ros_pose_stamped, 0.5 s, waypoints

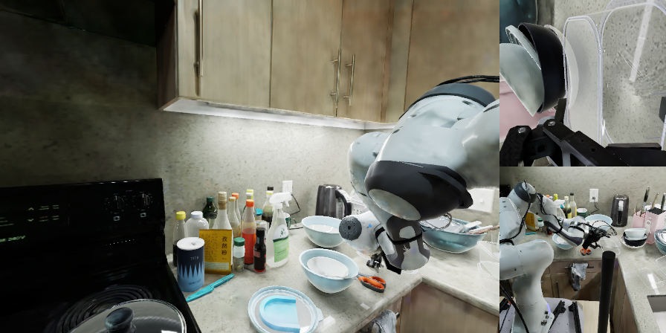R 599 -362 53, 17 -85 -50, -10 49 -87, 88. Camera 135 470 459, 88 -46 -10, -46 -89 2
pose: {position: {x: 0.5995, y: -0.3616, z: 0.0529}, orientation: {x: -0.087, y: 0.861, z: -0.498, w: 0.048}}
gripper: {position: 0.0884}

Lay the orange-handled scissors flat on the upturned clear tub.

pose: {position: {x: 0.6011, y: -0.3387, z: 0.0827}, orientation: {x: -0.094, y: 0.943, z: -0.319, w: 0.031}}
gripper: {position: 0.0881}
